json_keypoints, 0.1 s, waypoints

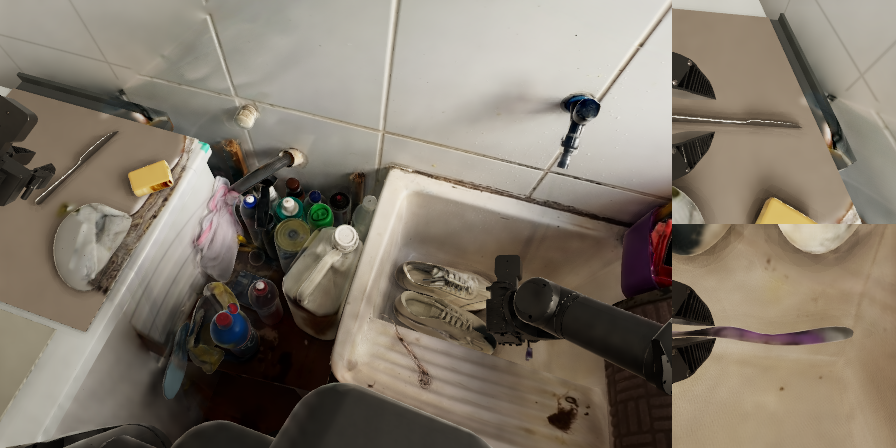R 438 -298 -213, 14 -49 -86, 13 -85 50, 9. L 348 661 138, 58 34 -74, -15 -85 -50, 28. Camera 106 32 751, 43 15 -89, 32 -95 0
{"right": {"points": [421.6, -239.2, -109.1, 436.4, -285.1, -220.0, 440.1, -310.3, -205.1]}, "left": {"points": [278.3, 620.2, 226.9, 344.1, 640.3, 125.7, 351.0, 680.9, 149.4]}}

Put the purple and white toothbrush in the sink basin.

{"right": {"points": [424.4, -246.1, -124.2, 440.7, -295.2, -233.0, 443.5, -312.3, -223.0]}, "left": {"points": [278.5, 620.8, 226.5, 344.2, 640.3, 125.0, 351.5, 681.8, 149.4]}}
